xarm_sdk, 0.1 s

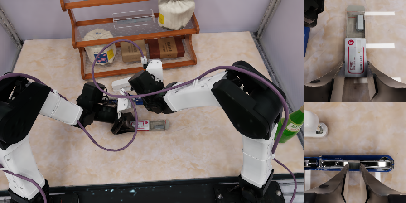R 369 -40 52, 81 -4 -59, -2 -100 4, 19. L 262 33 22, -1 -92 -40, -100 1 1, 38. Camera -128 -8 745, 56 -3 -83, -6 -100 0
right.set_servo_cartesian([369.1, -39.7, 51.7, 176.5, -53.9, 1.7])
right.set_gripper_position(180)
left.set_servo_cartesian([262.2, 33.3, 21.8, 178.1, -66.2, -88.7])
left.set_gripper_position(359)

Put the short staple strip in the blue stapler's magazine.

right.set_servo_cartesian([368.1, -40.7, 49.6, 176.0, -53.6, 1.9])
right.set_gripper_position(132)
left.set_servo_cartesian([262.1, 33.1, 22.1, 178.2, -66.2, -88.8])
left.set_gripper_position(335)
